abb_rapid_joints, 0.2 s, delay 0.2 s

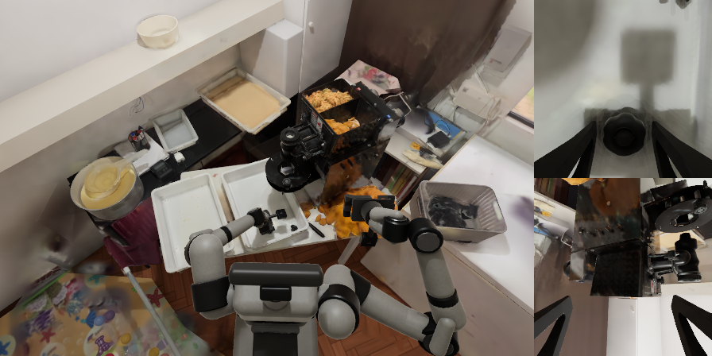R joints 49 77 126 -137 16 -68 -81, 279 -258 561, 77 -3 -63, 2 100 -2, 89. L joints -21 20 -55 -78 -9 47 -35, 411 39 23, 7 -23 -97, -95 -31 0, 49. Camera -146 0 1324, 54 4 -84, 3 -100 -2
T_ROB_R: MoveAbsJ [48.7,77.1,125.9,-136.8,15.7,-68.0,-80.8], vmax, fine, tool0;
T_ROB_R: g_MoveTo 89.3;
T_ROB_L: MoveAbsJ [-20.7,19.6,-55.2,-78.5,-9.2,46.5,-35.4], vmax, fine, tool0;
T_ROB_L: g_MoveTo 49.2;

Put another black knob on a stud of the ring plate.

T_ROB_L: MoveAbsJ [-17.5,26.0,-51.2,-80.0,-7.2,28.7,-36.8], vmax, fine, tool0;
T_ROB_L: g_MoveTo 49.7;
